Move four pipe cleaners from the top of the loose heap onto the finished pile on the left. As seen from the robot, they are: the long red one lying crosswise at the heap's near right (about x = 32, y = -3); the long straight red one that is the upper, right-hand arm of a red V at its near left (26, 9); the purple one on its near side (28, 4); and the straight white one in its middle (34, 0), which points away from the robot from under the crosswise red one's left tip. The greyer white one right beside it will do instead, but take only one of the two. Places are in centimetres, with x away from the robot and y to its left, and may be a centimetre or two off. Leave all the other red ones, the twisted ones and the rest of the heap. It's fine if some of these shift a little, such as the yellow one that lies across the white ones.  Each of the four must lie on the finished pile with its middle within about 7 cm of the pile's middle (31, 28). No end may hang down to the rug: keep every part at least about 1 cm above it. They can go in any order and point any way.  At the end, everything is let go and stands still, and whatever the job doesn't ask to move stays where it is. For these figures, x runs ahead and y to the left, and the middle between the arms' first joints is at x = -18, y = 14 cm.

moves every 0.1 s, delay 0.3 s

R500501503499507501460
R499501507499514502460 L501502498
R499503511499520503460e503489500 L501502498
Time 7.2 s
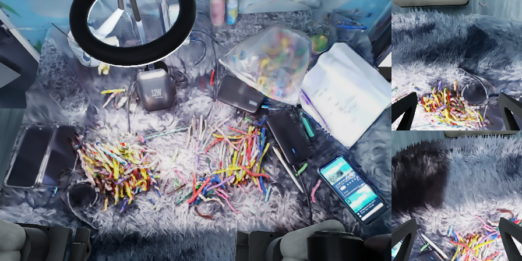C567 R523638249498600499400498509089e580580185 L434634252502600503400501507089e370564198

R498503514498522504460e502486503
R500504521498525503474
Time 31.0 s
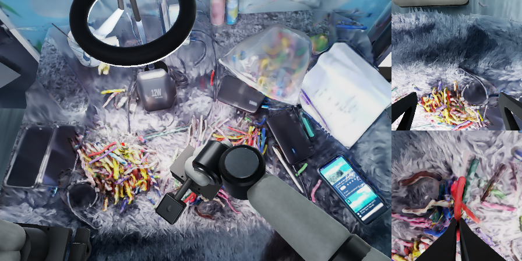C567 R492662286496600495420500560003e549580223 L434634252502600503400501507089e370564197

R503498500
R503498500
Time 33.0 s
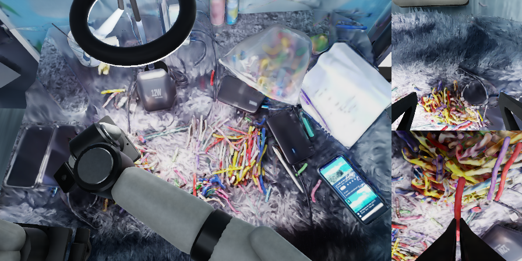C567 R448649300504599515439491579003e515581234 L434634252502600503400501507089e370564197

R494509500
R497505501
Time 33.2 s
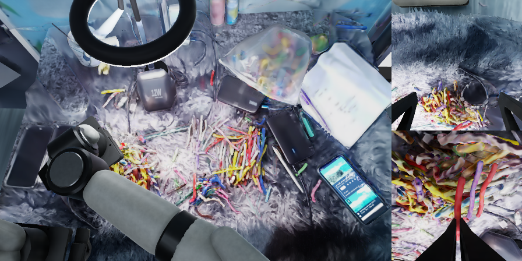C567 R443652300505598517441489580003e508582234 L434634252502600503400501507089e370564197

R498502502
R498501501
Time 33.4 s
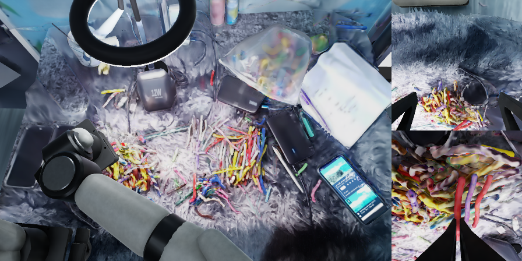C567 R442654300506598517442489581003e506582234 L434634252502600503400501507089e370564197

R497500501
R497501501
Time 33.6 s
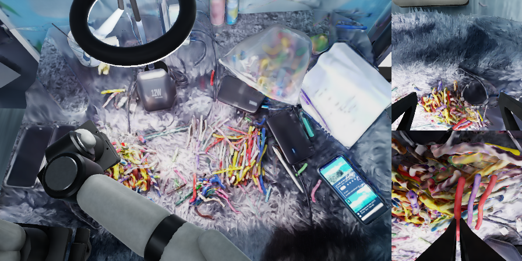C567 R443655301506598517442490581003e506583234 L434634252502600503400501507089e370564197

R497501500
R498500499
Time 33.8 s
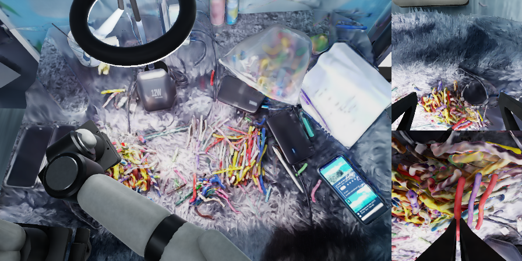C567 R443655301506598517442489581003e506583234 L434634252502600503400501507089e370564197

hold
hold
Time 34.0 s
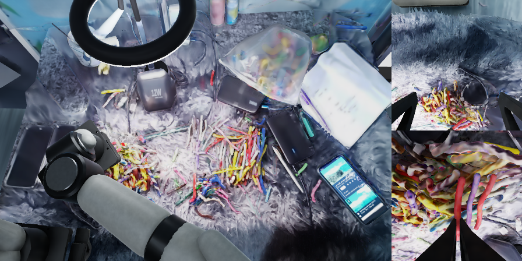C567 R442655301506598518442489580003e506583234 L434634252502600503400501507089e370564197

R500500501500500500514
R500500501500500500508
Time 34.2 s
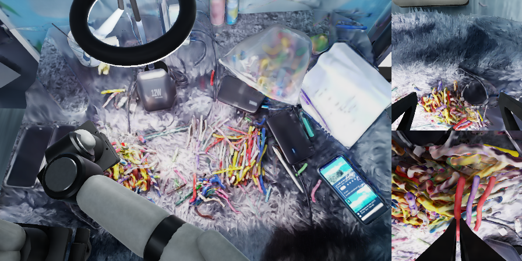C567 R442655301505598518442489580003e506583233 L434634252502600503400501507089e370564197

R500500500500500500505
hold
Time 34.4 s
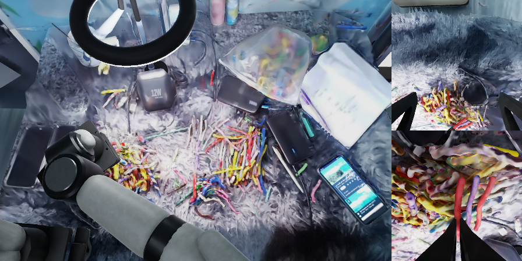C567 R442655301506598518441489580005e506583233 L434634252502600503400501507089e370564197

hold
hold
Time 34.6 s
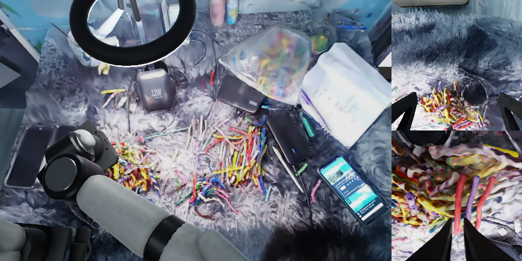C567 R442655301506598518441489580011e506583233 L434634252502600503400501507089e370564197

R503491500
R506482500
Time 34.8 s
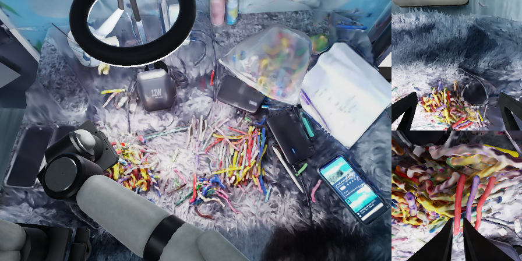C567 R442655301506598518441489580011e506583233 L434634252502600503400501507089e370564197

R529478502499495499500
R555482505498492498500
R579494507497489496500
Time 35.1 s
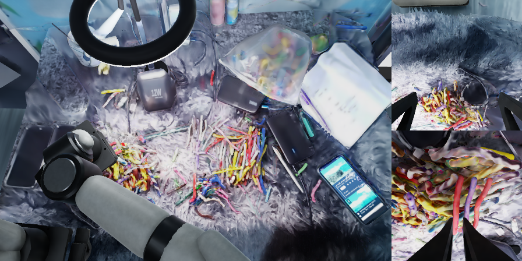C567 R441652300504598519440487579011e509582234 L434634252502600503400501507089e370564197

R586502507496488496500
R585502508496486497500
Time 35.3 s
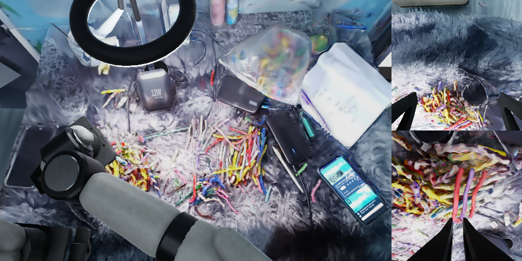C567 R447647300501598519434487574011e518580234 L434634252502600503400501507089e370564197

R580499508497484497500
R578499506497483497500
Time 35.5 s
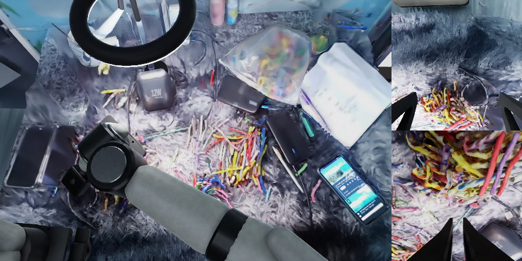C567 R468649300503599514424493565011e533577232 L434634252502600503400501507089e370564197

R577499506497483498500
R576503507497485498500
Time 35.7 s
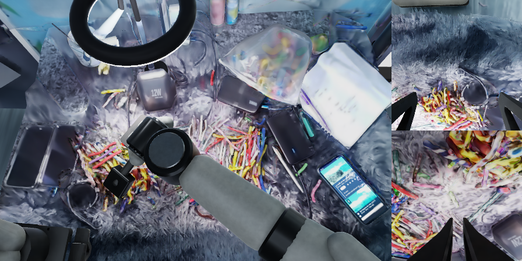C567 R480649300503599513418495557011e539575230 L434634252502600503400501507089e370564197

R575508507497486497500
R554519506498487497500
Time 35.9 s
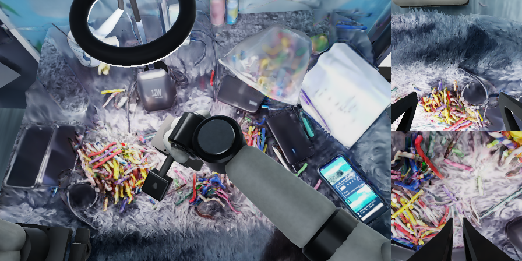C567 R493649300502599510410497544011e546572228 L434634252502600503400501507089e370564197

R534528506498489498500e489516505
R512526502498493500500e486519506
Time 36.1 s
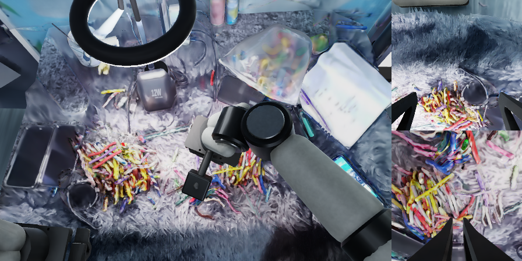C567 R512652301503600508405500533011e549570227 L434634252502600503400501507089e370564197

R494524496497496502500
R493511498499497501500
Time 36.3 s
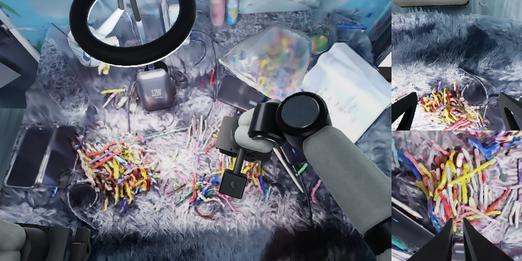C567 R520656303505600508404502527011e547573227 L434634252502600503400501507089e370564197

R497502501
hold
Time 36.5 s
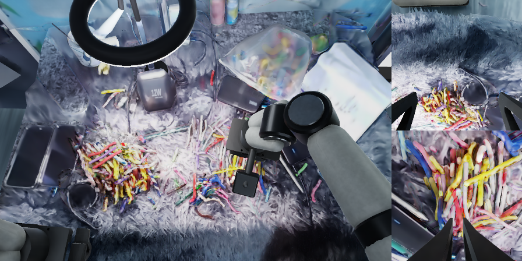C567 R519660302503600506403501524011e546575228 L434634252502600503400501507089e370564197

hold
hold
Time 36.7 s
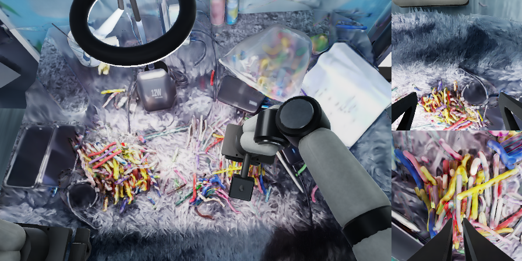C567 R518661302503600506403501523011e545576228 L434634252502600503400501507089e370564197

hold
R500504501
R499508501
R498510500
R497513498
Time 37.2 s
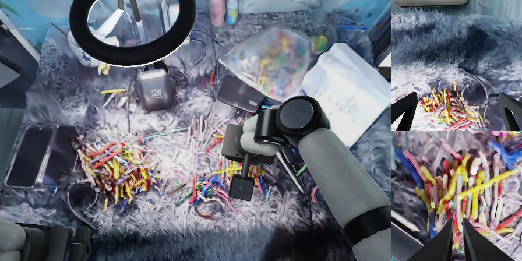C567 R519661302503600507403502523011e544576229 L434634252502600503400501507089e370564197

R498511498
R498508499
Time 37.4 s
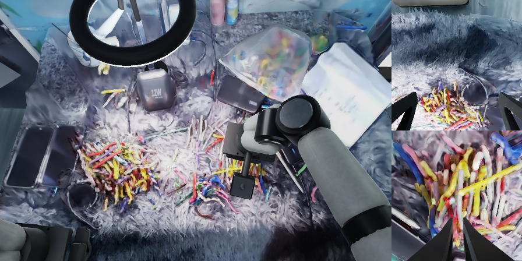C567 R519662303503600508403502523011e544576229 L434634252502600503400501507089e370564197

R498505499
R499503498
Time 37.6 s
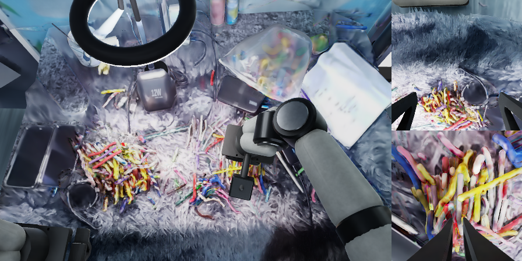C567 R519665303504600507403502523011e542578229 L434634252502600503400501507089e370564197

R498502498
R499502498
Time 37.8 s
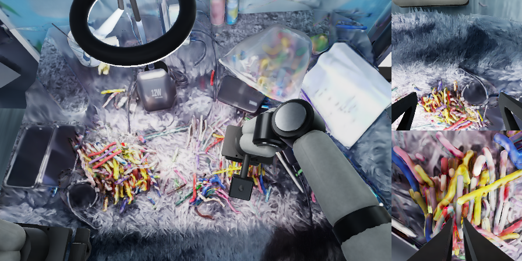C567 R519665303503600508403502523011e542578229 L434634252502600503400501507089e370564197

R499502498
R499502498
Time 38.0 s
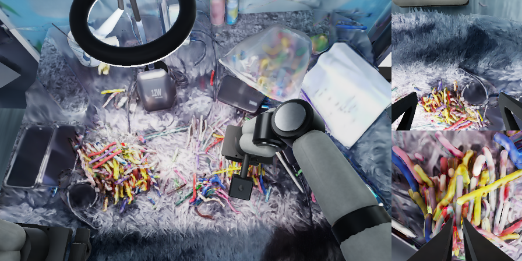C567 R519665303503600507403502523011e542578229 L434634252502600503400501507089e370564197

R499502498
hold
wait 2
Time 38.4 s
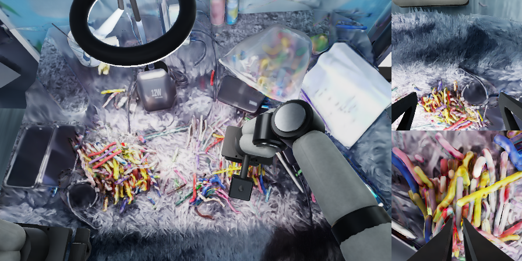C567 R518666303503600507403502523011e542578229 L434634252502600503400501507089e370564197

R499500500500500500490
R499500500500500500490
hold
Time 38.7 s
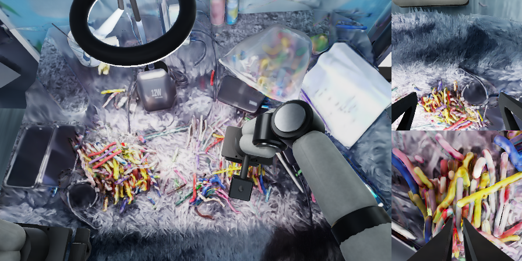C567 R518666303503600507403502523011e542578229 L434634252502600503400501507089e370564197

hold
hold
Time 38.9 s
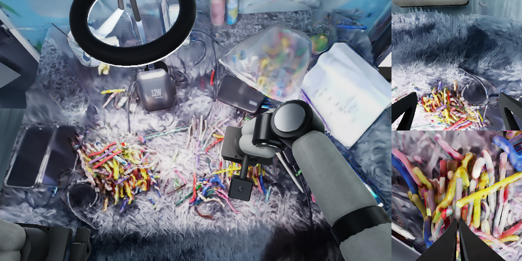C567 R518666303503600507403501523003e542578229 L434634252502600503400501507089e370564197

R501498500
R501496500
R503492500
R504488501
R509487500
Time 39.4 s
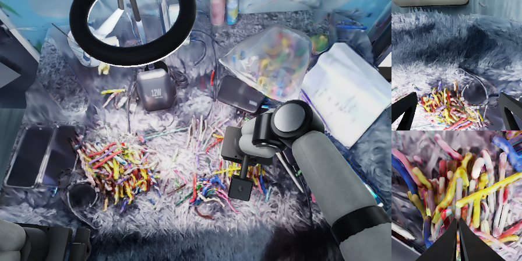C567 R517665303502600507403500523003e542578229 L434634252502600503400501507089e370564197

R509484502
R507489503
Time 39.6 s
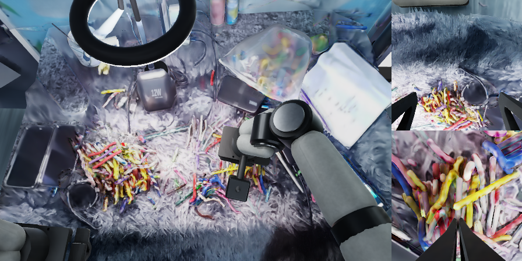C567 R516665302501600506403500523003e543578229 L434634252502600503400501507089e370564197

R505495502
R504498502
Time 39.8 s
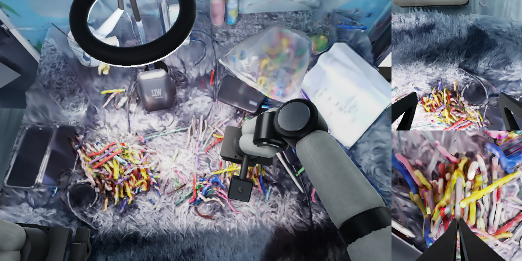C567 R518662302501600506403500523003e544576229 L434634252502600503400501507089e370564197

R504497501
R504497501
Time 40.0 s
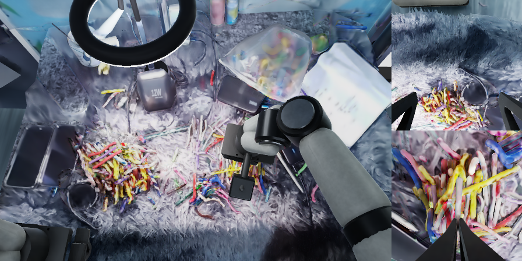C567 R518661302501600507403500523003e545576228 L434634252502600503400501507089e370564197

R504498501
R503498501
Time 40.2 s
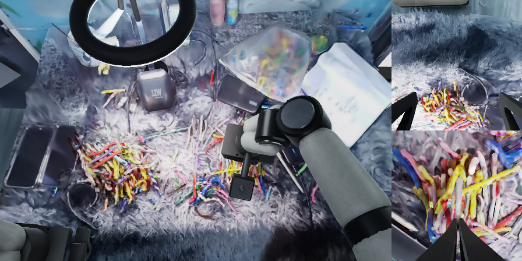C567 R518661302501600507403500523003e545576228 L434634252502600503400501507089e370564197

R501498501
R501499501
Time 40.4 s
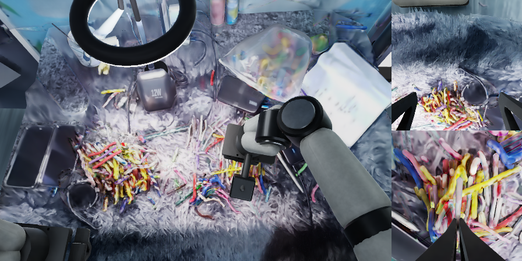C567 R519661302502600507403500523003e545576228 L434634252502600503400501507089e370564197

hold
hold
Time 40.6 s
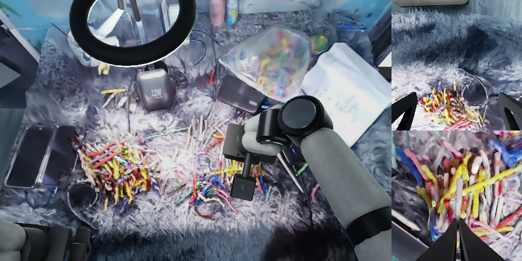C567 R519661302502600507403501523003e545576228 L434634252502600503400501507089e370564197

hold
R499490500500501500499
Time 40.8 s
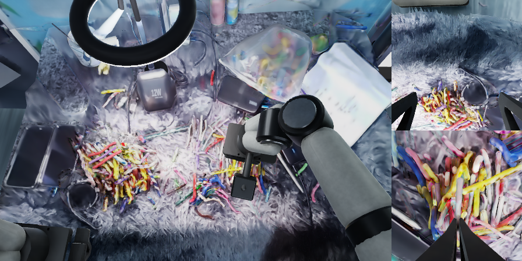C567 R519661302502600507403501523003e545575228 L434634252502600503400501507089e370564197

R498481500500502500499
R480471500502507500499
R463468499503512500499
R444480495503515501499
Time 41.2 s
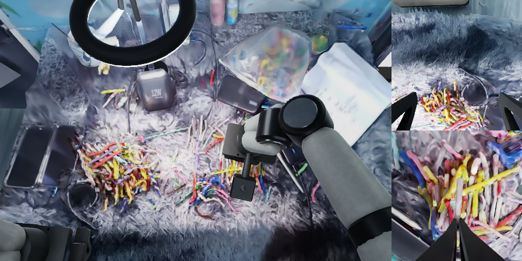C567 R518658302502600506403501524003e547574228 L434634252502600503400501507089e370564197

R434491494504517501499
R428499491503518501499
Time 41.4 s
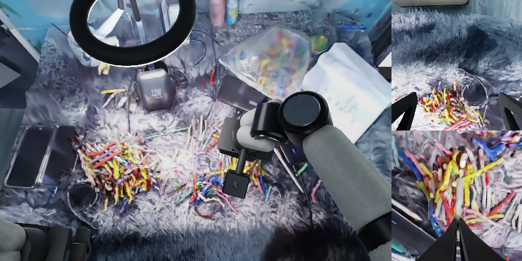C567 R512651302503600508406501533003e548571227 L434634252502600503400501507089e370564197

R421502488503518502499e470526508
R421503488503519503499e461528509
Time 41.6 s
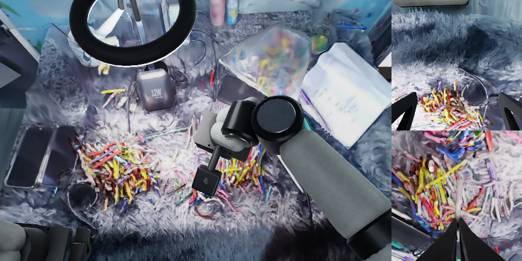C567 R500648303506599512411500546003e547572227 L434634252502600503400501507089e370564197

R421503488503519503499
R425502489503518502499
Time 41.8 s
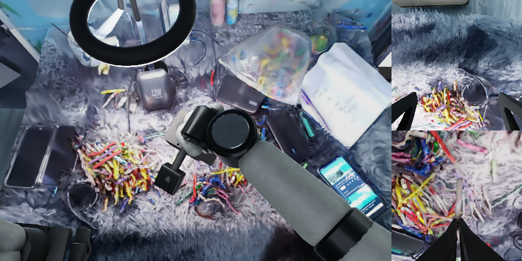C567 R486648302507599513419498559003e542575229 L434634252502600503400501507089e370564197

R426501490504516502499
R439509491503514501499
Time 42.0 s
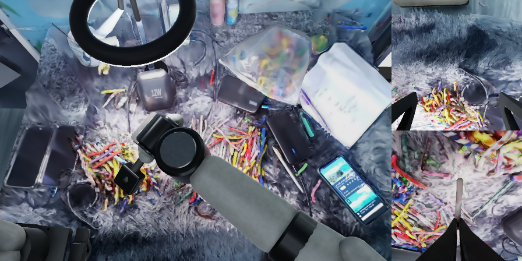C567 R467648300508599515431494572003e530581232 L434634252502600503400501507089e370564197

R450514492502512501499e447504499
R471516494501507501499e466501498
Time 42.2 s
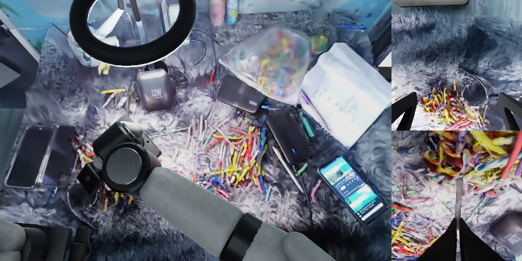C567 R454649299509598517440492580002e519583233 L434634252502600503400501507089e370564197

R484514497
R495509500
